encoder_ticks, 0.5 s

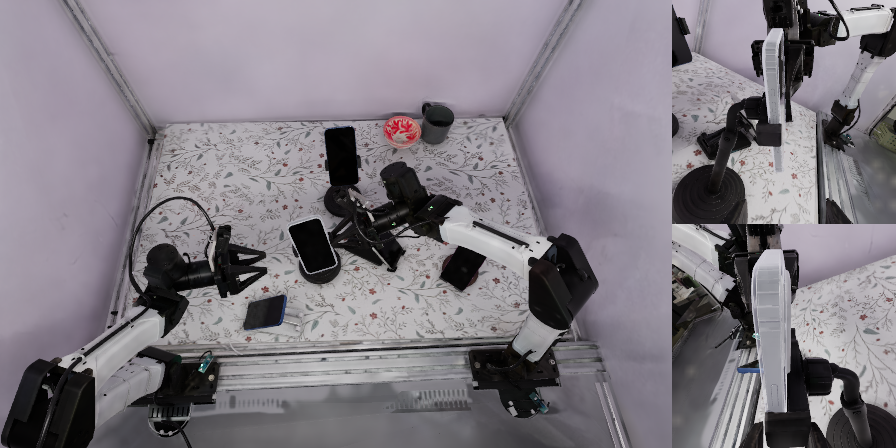R joints 42 104 76 -9 -58 -6, 248 13 214, -24 91 -33, 91 9 -42, 25. L joints -18 62 17 40 62 -19, 202 174 205, 16 -99 -4, -91 -17 39, 47. Camera -107 32 971, 46 -3 -89, -4 -100 1
2524,3234,2917,1942,1389,1980,25,1838,2757,2239,2504,2750,1831,47

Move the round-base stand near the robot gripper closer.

2526,3239,2899,1983,1346,1956,0,1838,2757,2239,2504,2750,1831,47
